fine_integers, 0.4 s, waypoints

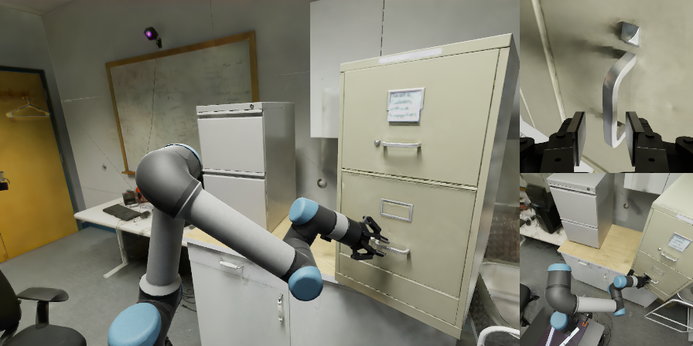R 503 -478 233, 57 -65 -50, 56 -14 82, 29. Camera -253 -547 645, 82 52 -24, 53 -85 -5
50279,-47830,23289,18217,10538,2334,2921

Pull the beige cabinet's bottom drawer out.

51853,-49430,22302,18210,10530,2337,2421
